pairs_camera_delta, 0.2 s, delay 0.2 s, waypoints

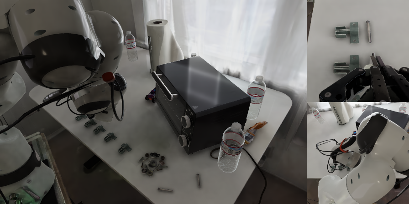R -259 59 968, -42 36 83, 67 -50 55, 5. Camera 647, -9 -78 -62

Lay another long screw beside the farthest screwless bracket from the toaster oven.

position x=+0 y=+5 z=+0 rotation rx=+0.4 ry=+0.4 rz=-0.6 grip=-5
